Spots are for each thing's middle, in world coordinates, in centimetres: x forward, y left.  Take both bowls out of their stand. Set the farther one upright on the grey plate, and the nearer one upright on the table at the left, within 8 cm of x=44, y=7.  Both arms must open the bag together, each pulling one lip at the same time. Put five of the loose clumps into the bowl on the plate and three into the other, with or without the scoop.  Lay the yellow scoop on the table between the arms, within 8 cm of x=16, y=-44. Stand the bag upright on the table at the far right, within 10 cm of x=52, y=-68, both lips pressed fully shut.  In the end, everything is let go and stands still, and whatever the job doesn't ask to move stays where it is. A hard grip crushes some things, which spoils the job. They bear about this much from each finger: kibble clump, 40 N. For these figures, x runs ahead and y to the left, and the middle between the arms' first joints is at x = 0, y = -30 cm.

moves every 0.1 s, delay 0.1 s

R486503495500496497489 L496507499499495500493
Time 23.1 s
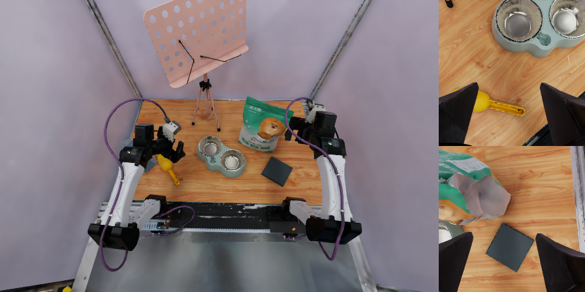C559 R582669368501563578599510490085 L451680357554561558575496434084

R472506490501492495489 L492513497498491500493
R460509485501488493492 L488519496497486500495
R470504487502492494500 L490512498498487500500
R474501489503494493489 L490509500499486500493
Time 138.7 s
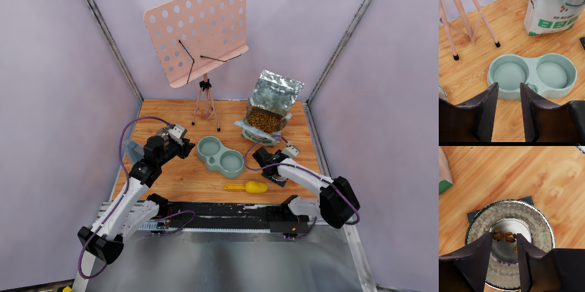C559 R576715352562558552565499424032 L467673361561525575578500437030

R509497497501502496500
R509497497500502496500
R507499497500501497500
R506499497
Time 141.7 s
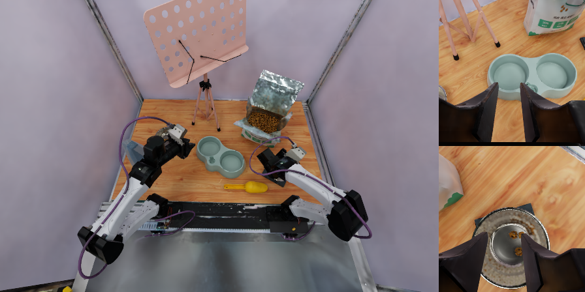C559 R579706351558553561566513426045 L467673361561525575578500437030

R519428488500485495507
R517430493497485495500
R508435506495483496505
R499439518493481497500
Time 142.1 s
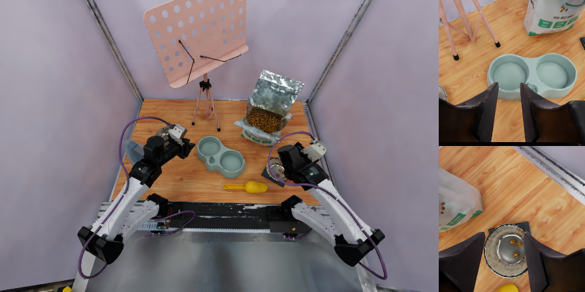C559 R585684348552547571572521433052 L467673361561525575578500437030

R487455530492481498505
R477467539492482499500
R471477542493483500500
R477483531497487502500
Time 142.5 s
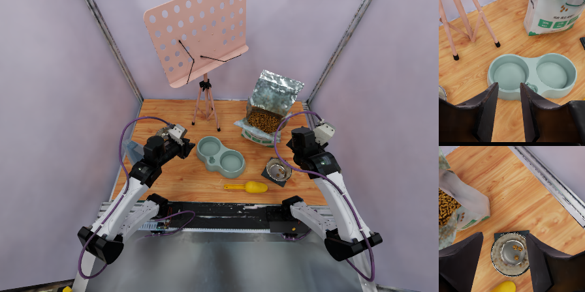C559 R585667355546550573579513440057 L467673361561525575578500437030

R476484530499489503500
R475485531500491504500
R470484539500491504500
R474489532500492504500
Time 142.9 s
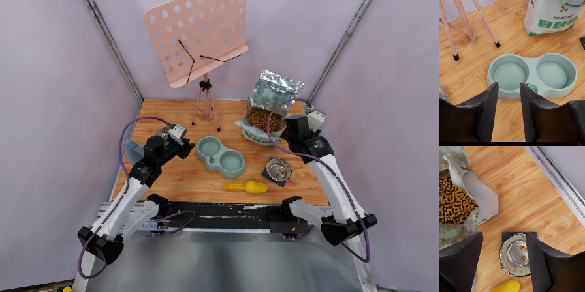C559 R580665363542554573583510445057 L467673361561525575578500437030

R471496531499492504500
R469494530499493504500
R464493537499493505500
R470496529499494505500
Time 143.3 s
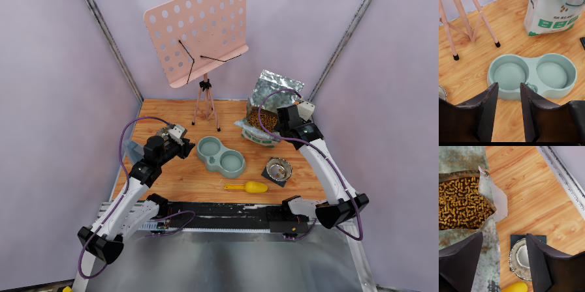C559 R573666375540558571585506447057 L467673361561525575578500437030

R471503526497495505500
R470504525497495505500
R464504532496495506500
R470505525496495505500
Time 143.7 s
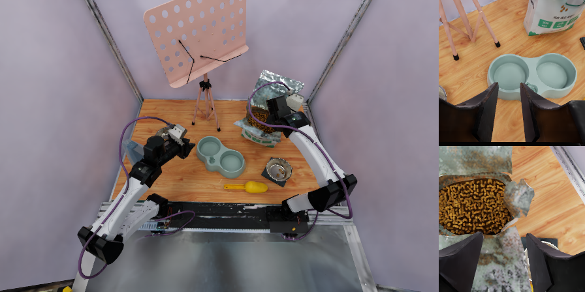C559 R566668384538562569586504449057 L467673361561525575578500437030

R471511522494496505500
R472512521493496505500
R469511525493496506500
R472512520494496506500
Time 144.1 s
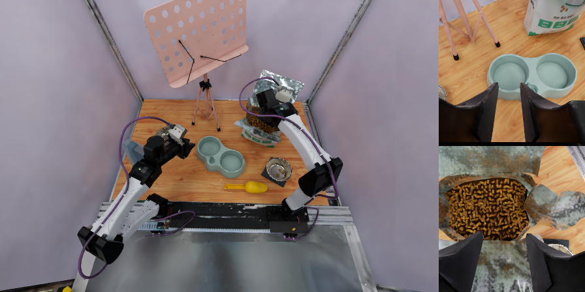C559 R559673393537566565586502450057 L467673361561525575578500437030

R479515515492497505500
R484512510492497505500
R485508512493497506500
R488509510493497506500
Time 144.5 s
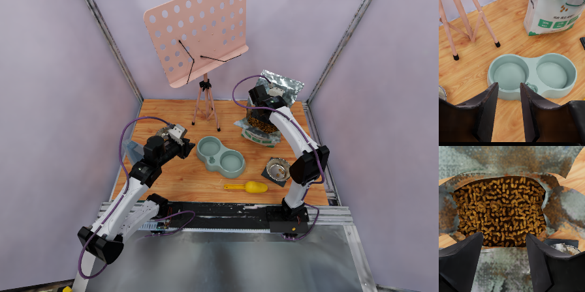C559 R554678398536571561587499450057 L467673361561525575578500437030

R490509507494498505500
R492506505495498505500
R494504505496499505500
R494503505496499505500
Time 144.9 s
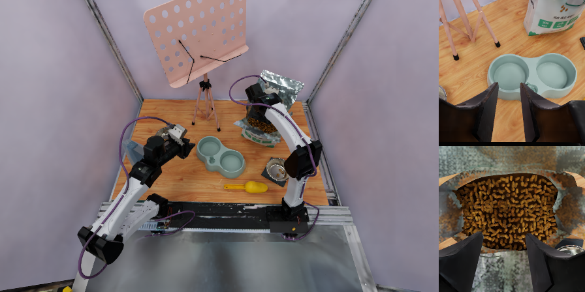C559 R551682401534575556588496452057 L467673361561525575578500437030

R495503506496499505500
R495503506496499505500
R496502504497499504500
R497499502498499504500
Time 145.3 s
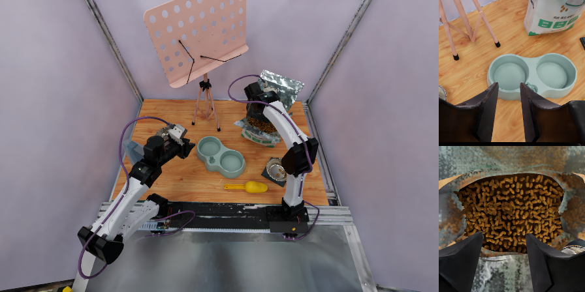C559 R550684403533577554588496452057 L467673361561525575578500437030

R498497500499499504500
R497496500500499505500
R497496501500499505500
R497496501500499505500
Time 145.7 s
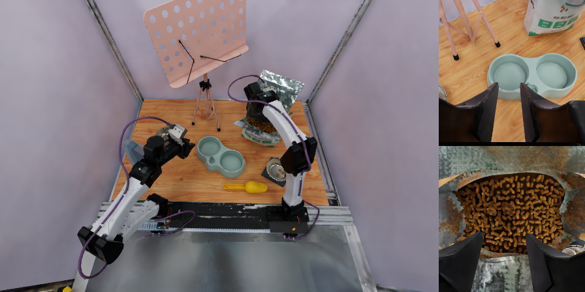C559 R550685403533578553588495452057 L467673361561525575578500437030

R498495501500499504500
R499496501
R499498500
hold
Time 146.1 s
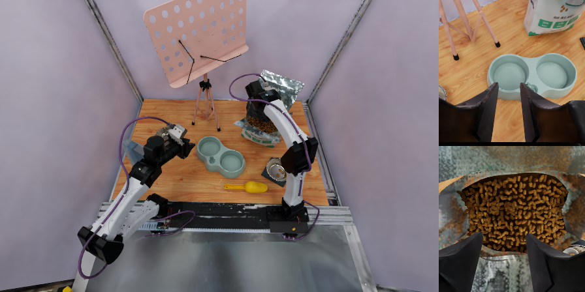C559 R549684404530579553588498452057 L467673361561525575578500437030

hold
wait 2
R504507506
R507513512
R509518516
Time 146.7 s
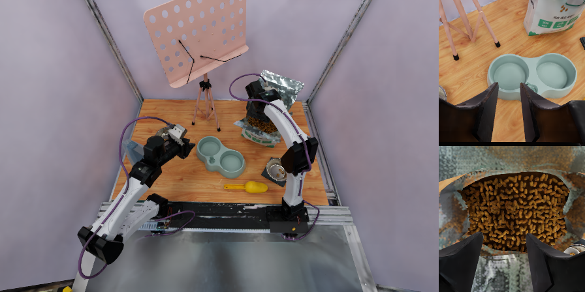C559 R550684404530580553588499452057 L467673361561525575578500437030

R507521517
R504525515
R501524512
R500522510
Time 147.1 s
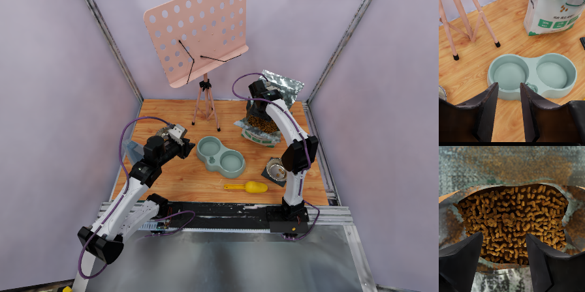C559 R552687407530579553587499451057 L467673361561525575578500437030

R501519509
R502518509
R501517508
R501518507
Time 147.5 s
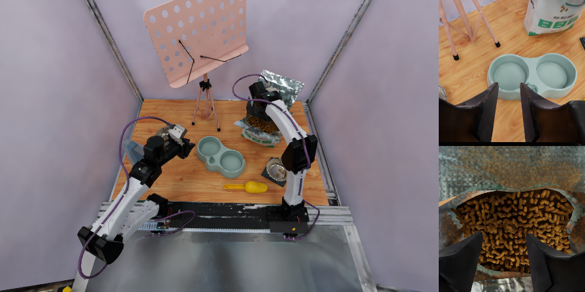C559 R553689409530579553588500452057 L467673361561525575578500437030

R500519506
R500518505
R500516504
R500513503
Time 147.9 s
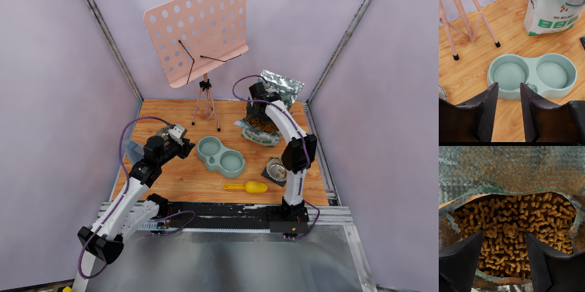C559 R553691410530579553588500452057 L467673361561525575578500437030

R500512503
R500512502
R500512502
R500510502
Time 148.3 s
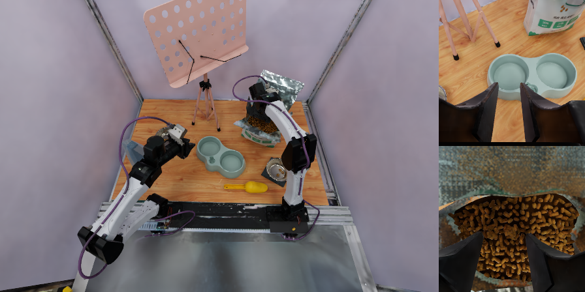C559 R553692411530579554588500452057 L467673361561525575578500437030

R500507502
R500503501
R500503500
R500503499
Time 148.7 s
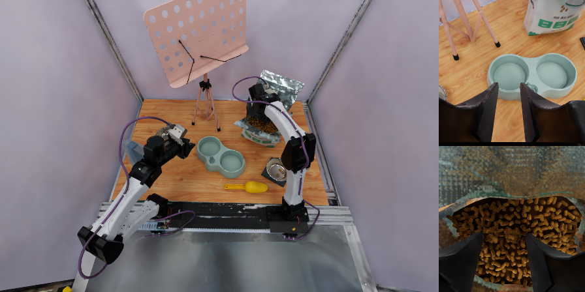C559 R553694411530579554588499453057 L467673361561525575578500437030

R500503499
R500503498
R500503499
R500503499
R500503499
R500503499
R500503499
R500503499
R500503499
R500502499
R500502499499500500469
R500502499499500499469
R500502498499500499477
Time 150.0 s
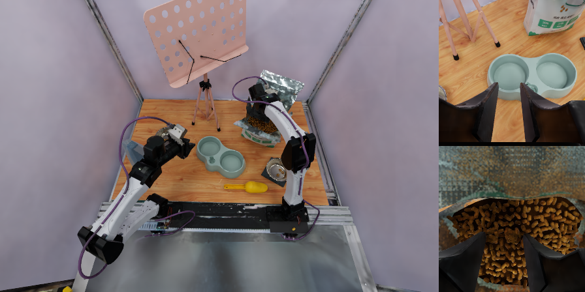C559 R553694411530579554588499453041 L467673361561525575578500437030

R500502498
R500502498
R500502498
R498488494499500500506
R496475490
R490458479
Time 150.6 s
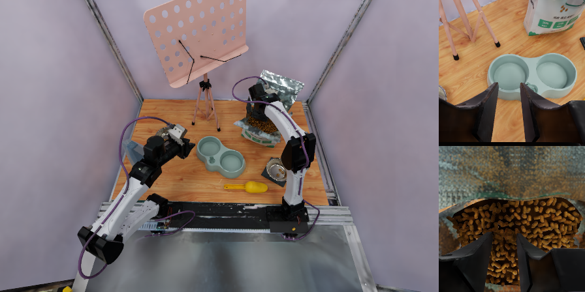C559 R553694411530579553588498453031 L467673361561525575578500437030

R484441469
R485444473503500501500
R490456480504500501500
R499475486503501500500
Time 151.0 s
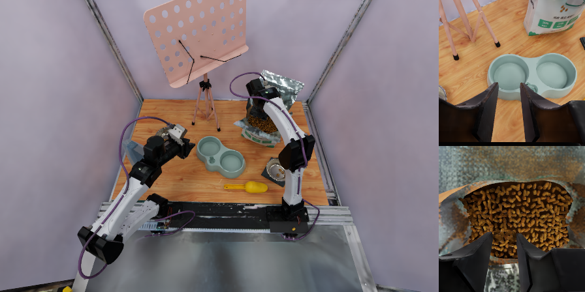C559 R550685407529581551588497453031 L467673361561525575578500437030

R504478491504502499500
R503476496506502500500
R503476497506502500500
R504476499507502500500
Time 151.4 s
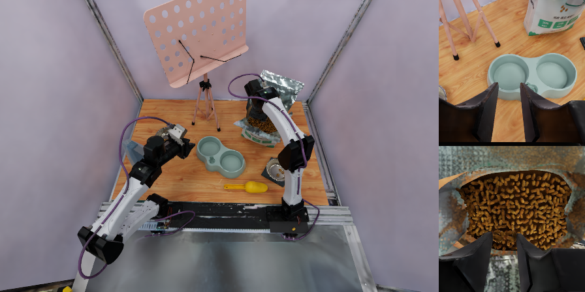C559 R549685404530582549589495454031 L467673361561525575578500437030

R503476500507501501500
R502479500506501501500
R501483500505500501500
R500491500503500501500
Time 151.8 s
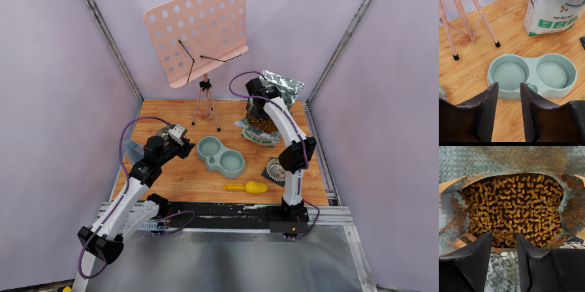C559 R550680404531580552588497452031 L467673361561525575578500437030

hold
R498505501
R498507501
R498507501
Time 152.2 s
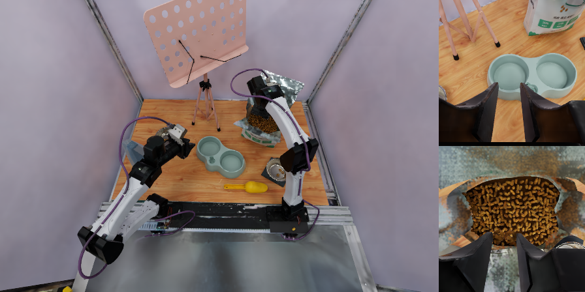C559 R550677403530579554588499452031 L467673361561525575578500437030

R498507501
R498507501
R498507501
R498506501
R498505501
R498504502
R498504501
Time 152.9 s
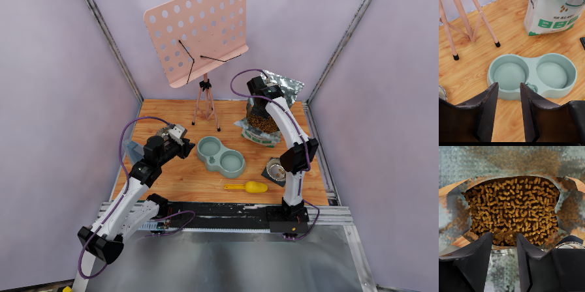C559 R550678403530579553588499452031 L467673361561525575578500437030

R498504501
R499504501
R499503501
R507490484504498502500
R516477468509497504500
R526469458512497505500
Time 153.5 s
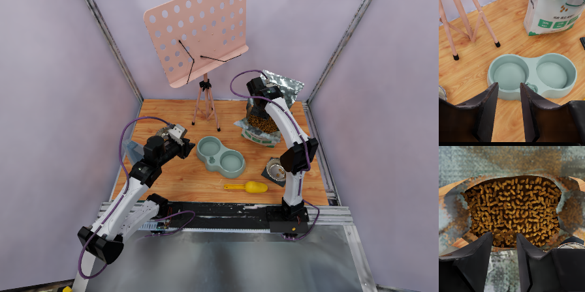C559 R550679404531579553588498452031 L467673361561525575578500437030

R530450462518497507500
R530448470520497507500
R524467483513498505500
R524483483508498503500
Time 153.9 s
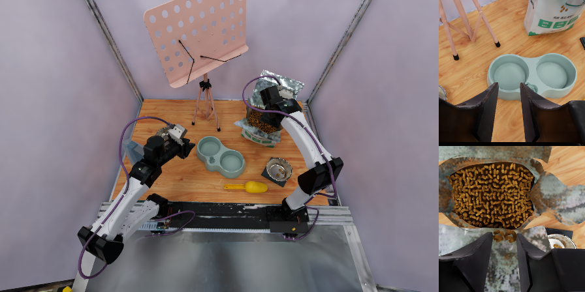C559 R559672388526574562589507454032 L467673361561525575578500437030

R524490481507497502500
R530491472507497502500
R525483477508498502500
R524479478510498502500
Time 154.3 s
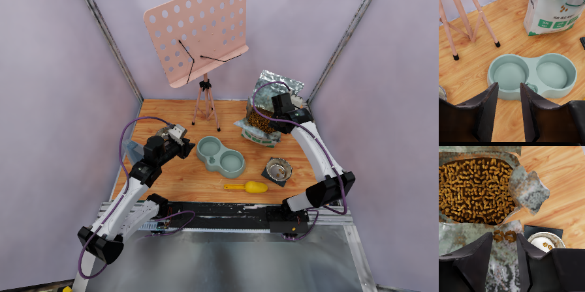C559 R567673381525573563589509455032 L467673361561525575578500437030

R524486477510498502500
R529498471507498501500
R523496477506498501500
R519495478508497500500
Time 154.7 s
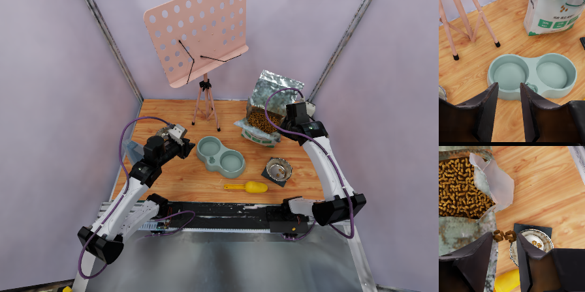C559 R575672372525570567588512455032 L467673361561525575578500437030

R516501478508497500500
R521511471507498499500
R516504479507498500500
R511506482508498499500
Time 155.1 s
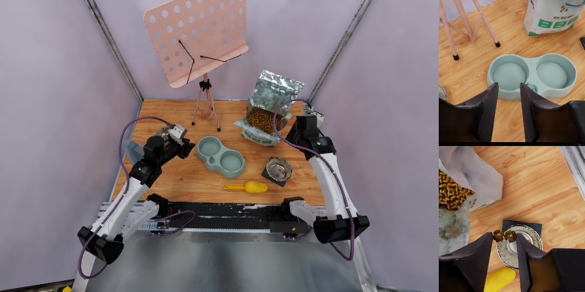C559 R581675363525568569588514455032 L467673361561525575578500437030

R506513484508498498500
R506526479506499497500
R505515484506500498500
R501513490507501497500
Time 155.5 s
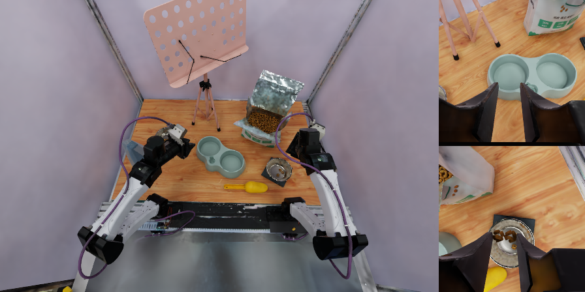C559 R583684355525566571589514456032 L467673361561525575578500437030

R497517494507502496500
R495530490505503494500
R498520492505504496500
R498517496507506496500
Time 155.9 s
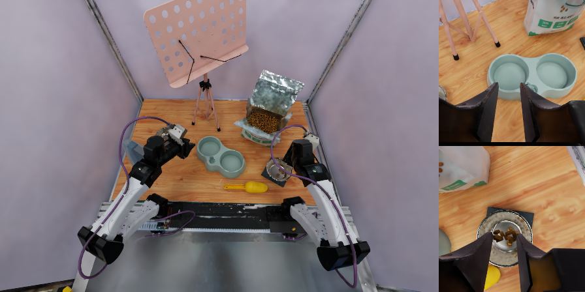C559 R582692352525565572590511458032 L467673361561525575578500437030

R497518499507508495500
R492527497506508494500
R495520498506508496500
R501514501507510496500
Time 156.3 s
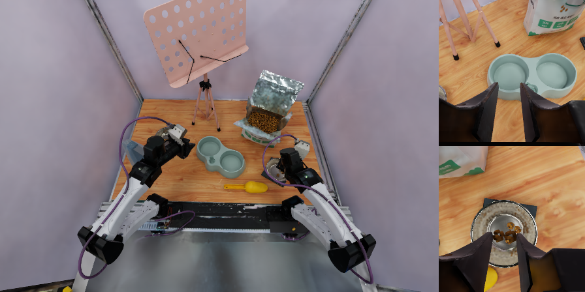C559 R577703348528563573591506460031 L467673361561525575578500437030

R503509503507511496500
R502511503505510495500
R500511503504508495500
R503508503504508496500
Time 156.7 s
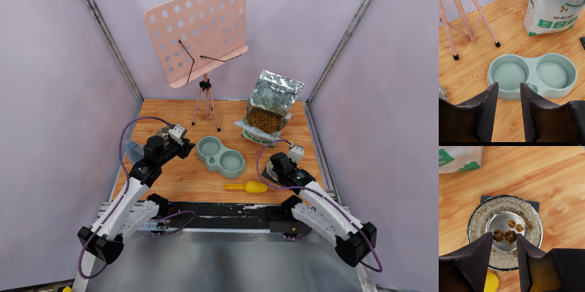C559 R575709348534560572590502456031 L467673361561525575578500437030

R504504503505507497500
R504503502505506498500
R503502502505505498500
R503504501504505497500
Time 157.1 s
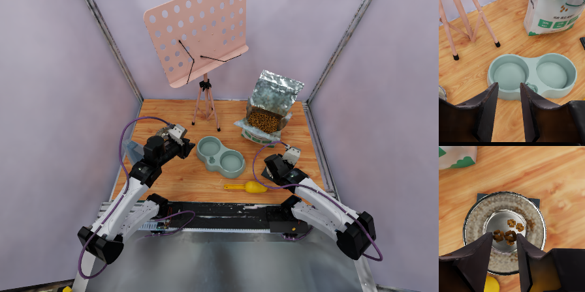C559 R575712348538560571588500453031 L467673361561525575578500437030

R502504501503505496500
R503501502503505497500
R505498502503504498500
R506495502504504499500
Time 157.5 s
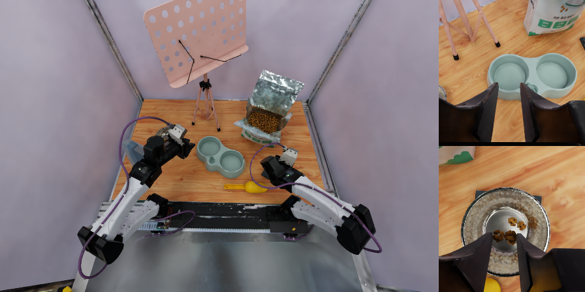C559 R574715348540559570588497452032 L467673361561525575578500437030

R506494502504503499500
R507495501504503498500
R507495501504503498500
R506495501503503498500
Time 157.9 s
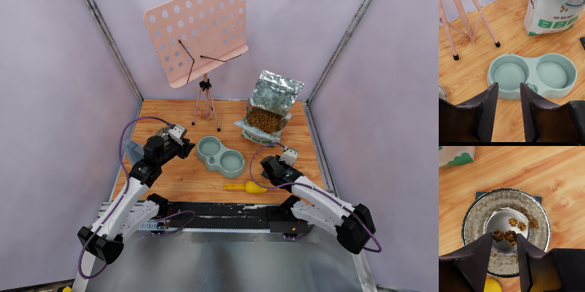C559 R574715348541558570587498451032 L467673361561525575578500437030

R504496501502502499500
R502498500
hold
hold
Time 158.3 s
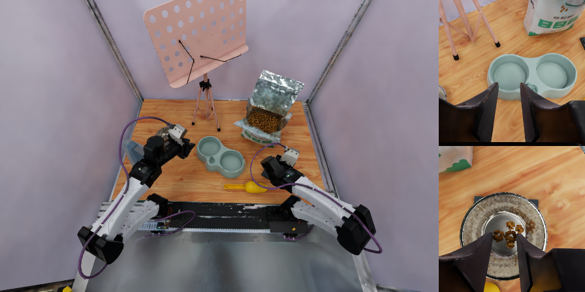C559 R575714348543556571586498449032 L467673361561525575578500437030

hold
hold
R500507500 L515497501501501499488
R500513500 L530495501502502498488
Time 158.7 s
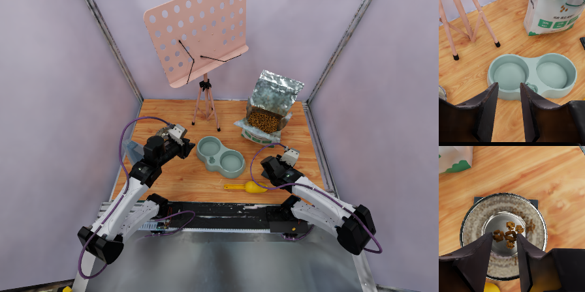C559 R575714348543556571586498449032 L467673361561525575578500437029

R499518500 L540493503503501498491
R498522500 L541489507505499496487
R497523502 L538483512508497493488
R497521503 L532478513509496491493
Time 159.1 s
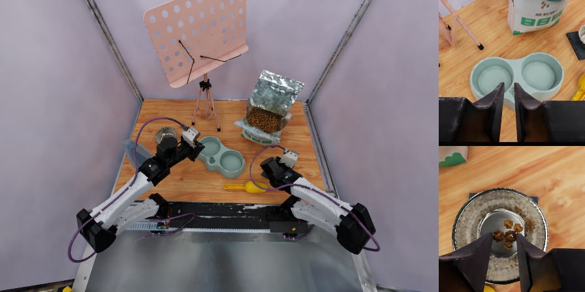C559 R576719347544556570586497449032 L480676359567528569572500431008

R496513503501500501514 L534474513510496490496
R495506504502500502513 L537474512508496490500
R496502504502500502510 L539476511507496491500
R497502503 L541473512507496491500
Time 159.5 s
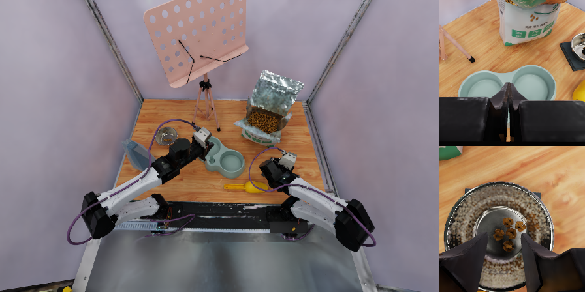C559 R575722348544556570586497448044 L492676360569523569571501429000

R498502501 L541469513507495490500
R499503500 L540469513507496490500
R500488501500498501500 L541471515507496490500
R501472502501497501500 L541474517507497490500
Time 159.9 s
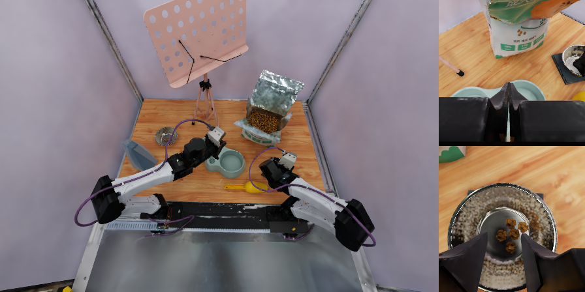C559 R575722348543556571586499448044 L505675362570520569570502429000

R501460503501496502500 L541475518506497490500
R504453509502492506500 L527476514505497491500
R509455512502487509500 L514476509505497492500
R510466510500485509500 L503476505504497493500
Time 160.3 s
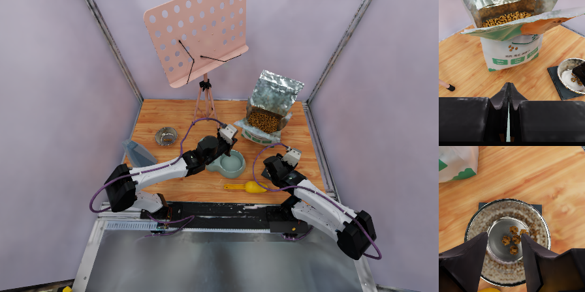C559 R577712350541553574586506449044 L517674365570516570570502429000

R505465517502480510506 L501477504504497493500
R499462525503476511506 L501480503503498494500
R499458531505474512505 L501480503503498495500
R493462528507475510500 L501483502502499495500
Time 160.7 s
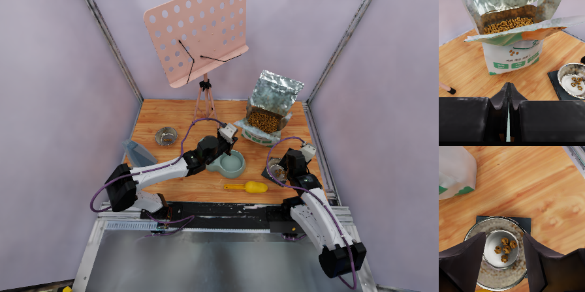C559 R586704353534556575586515451050 L518672366570513571571502430000

R489460532509473510500 L501487501501499496500
R489458534510472510500 L500494500
R497451538512474511500 L499498500
R497453534513478509500
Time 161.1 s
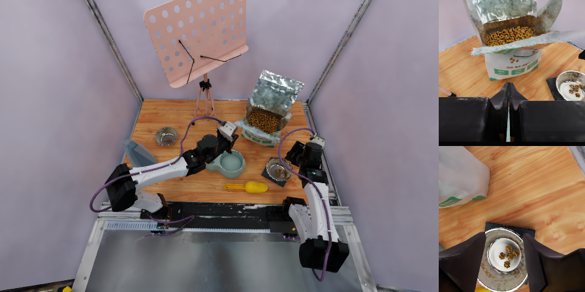C559 R590698359519559579589524461050 L518668367569509572572500431000

R493452535515476509505
R492450535515476510505
R498444539516476511500
R499450533515480508500
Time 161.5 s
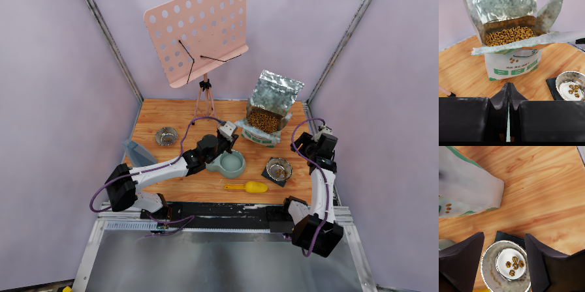C559 R593691367503557582589536472054 L518668367569509572572500431000

R495452533515479508500
R493452533515479508500
R498447538516479510500
R499454531515482508500 L500502500
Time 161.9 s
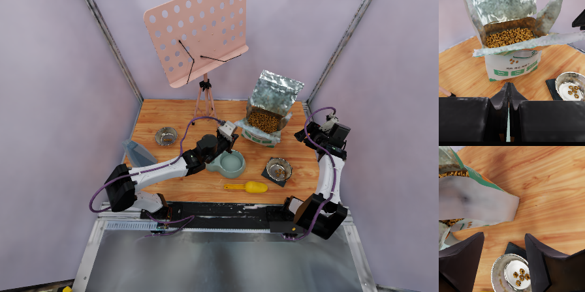C559 R596683377488551585587547484055 L518668367569508572572500431000

R496454530515482508505 L500502500
R494453531514481509505 L500502500
R496448538515481511500 L500502500
R497455531513483510500
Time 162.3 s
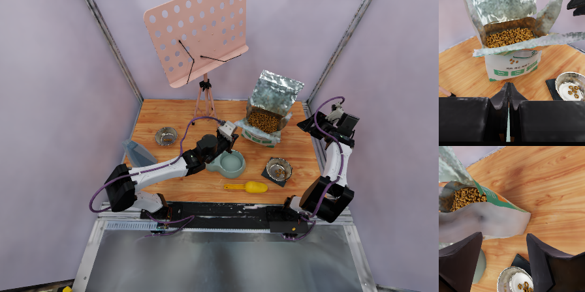C559 R598675387476544586584555496059 L518668367569508572572500431000

R495458528513484511500 L500502500
R494456529513483511500 L500502500
R495450535514482512500
R495456528513484510500
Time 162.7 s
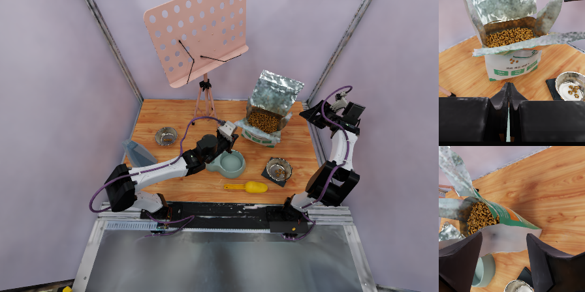C559 R600668398464536586578563506059 L518668367569509572572500431000

R493458527512484511500
R490460523511483511500
R491458526512483511500
R491462522512484510500
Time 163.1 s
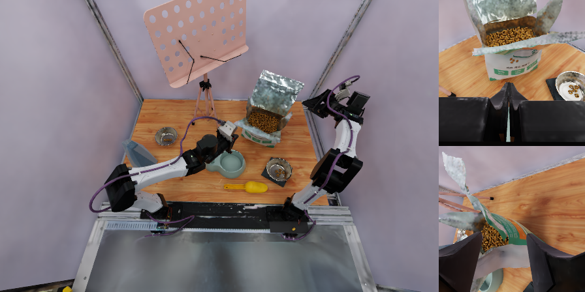C559 R602662408455527585570570515059 L518668367569509572572500431000

R489469512510485508500
R486470508510485507500
R485470506510485506500
R485471506510485505500
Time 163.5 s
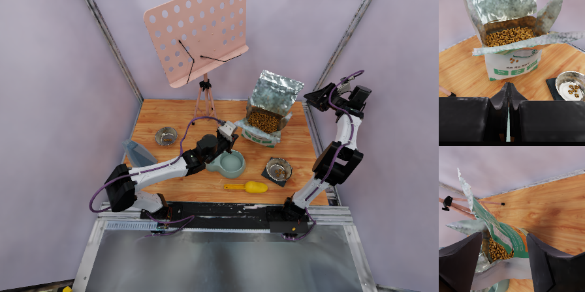C559 R603658415448519583563575522059 L518668367569509572572500431000

R486475505510486505500
R487476504509486504500
R487477502509487504500
R488477502509487504500
